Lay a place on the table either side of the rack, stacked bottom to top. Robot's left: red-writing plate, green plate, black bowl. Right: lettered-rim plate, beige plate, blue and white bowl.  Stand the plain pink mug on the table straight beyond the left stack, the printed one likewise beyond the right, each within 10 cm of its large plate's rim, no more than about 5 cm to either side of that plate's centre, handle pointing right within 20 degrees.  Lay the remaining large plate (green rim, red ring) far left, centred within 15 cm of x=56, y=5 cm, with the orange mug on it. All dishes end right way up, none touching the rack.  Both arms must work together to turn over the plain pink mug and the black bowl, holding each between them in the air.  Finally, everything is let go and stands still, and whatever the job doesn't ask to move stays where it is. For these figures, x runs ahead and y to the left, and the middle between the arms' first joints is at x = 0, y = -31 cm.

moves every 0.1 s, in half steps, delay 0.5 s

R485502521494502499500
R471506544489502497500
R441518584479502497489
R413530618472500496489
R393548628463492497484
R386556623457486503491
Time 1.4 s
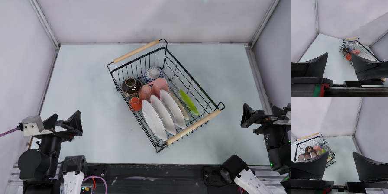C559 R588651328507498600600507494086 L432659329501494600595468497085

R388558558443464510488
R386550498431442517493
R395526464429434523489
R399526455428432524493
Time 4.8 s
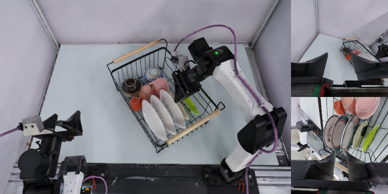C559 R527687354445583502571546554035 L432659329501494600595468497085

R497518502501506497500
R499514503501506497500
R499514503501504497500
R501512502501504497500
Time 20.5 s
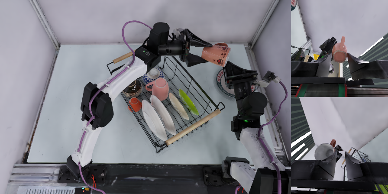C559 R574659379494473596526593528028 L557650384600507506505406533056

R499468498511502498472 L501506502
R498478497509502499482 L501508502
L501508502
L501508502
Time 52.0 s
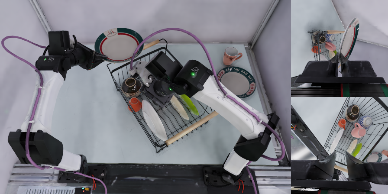C559 R509673347459587526559504581034 L450664400537554575532416544005

R497542483437522509500 L406624596515454505495
R498536478453512503500 L424640575512460509495
R498522478468506501500 L435648562511462510495
R500512477477502500500 L442642555509466511495
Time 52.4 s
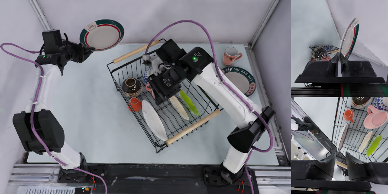C559 R511676349452587507571534561034 L436676415522553582518415550005

R502508480481500500500 L447634552509468511495
R505510481483498499500 L456604546510472508495
R505510481485498498500 L462582538507478507495
R505510485487498498500 L469540529509482506495
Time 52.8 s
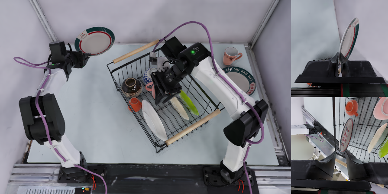C559 R510680349448585495575548546034 L427701423508555583511417555005

R505510490489500497500 L475512525510488505495
R504508495494500499500 L481498519512490504495
R502504499 L483496518510492505495
L485502514508492505495
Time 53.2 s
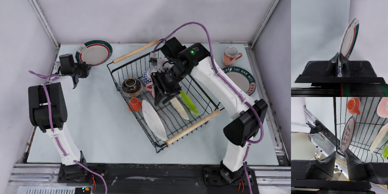C559 R510680348447585492574550544034 L422723427498559581506420559005

L486506511506492506495
L487506510505494504495
L489508505502494503495
L494508501
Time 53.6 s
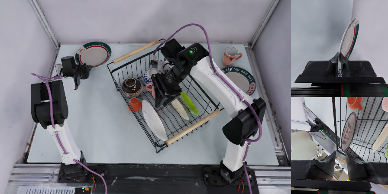C559 R510681346448585488575552542034 L421723429496557582506418557005

L499504498
hold
hold
hold
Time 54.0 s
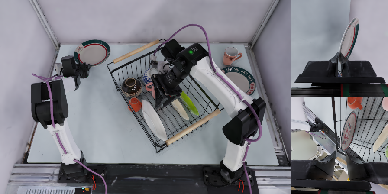C559 R510681346448585488575552542034 L420724430494555583506417555005

hold
R481516507505502504500 L497518499499500503495
R463534513507504507500 L496536500499500506495
R457552506507504507500 L496546500497500507495
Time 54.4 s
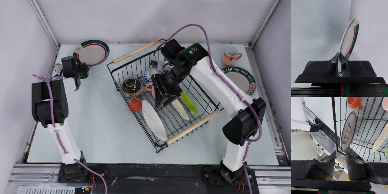C559 R510681346448585488575552542034 L419724430492555583505417555005

R452552499507504507500 L496552498496500505495
R457538491509502506500 L497538499
R465522489509502506500 L497524502
R476508491510502505500 L499518503
R486502492509500504500 L498518501502502503495
R491494496509500504500 L500516500
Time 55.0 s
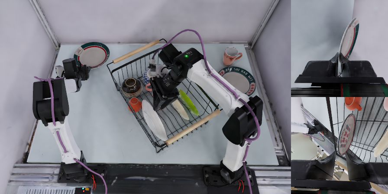C559 R507691347449585486576552539034 L419731430491557582505418557005

R494490499508500502500 L498510501
R496486498508500502500
R496486498508500502500
R496486498508500502500
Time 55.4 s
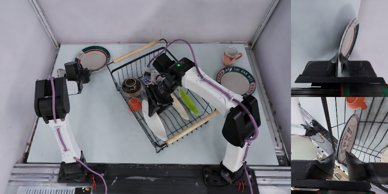C559 R504697345448584486575553539034 L419735429491557582505418557005

R498486497508500502500
R498486497506500501500
R499492498
hold
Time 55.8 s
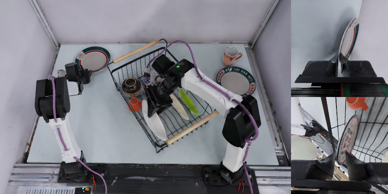C559 R503697345448584486575553539034 L419736429491557582505418557005

hold
hold
L502504499
L501504497497500499495
